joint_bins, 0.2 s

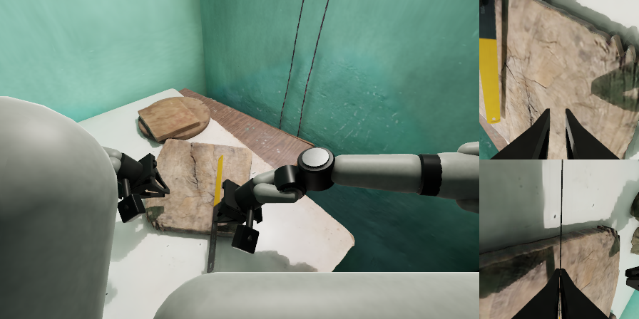R joints -47 37 -78 -110 -49 -21 -31, 344 107 60, -3 66 -75, 2 75 66, 1. L joints -37 80 -50 -107 -53 -50 -15, 405 243 78, 13 -50 -86, -23 83 -52, 13. Torso joints 520. Base. Camera 63 60 546, 69 0 -72, 0 -100 0

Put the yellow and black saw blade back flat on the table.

124 124 133 134 130 109 132 0 121 164 109 86 132 146 144 82 128 128 128 128
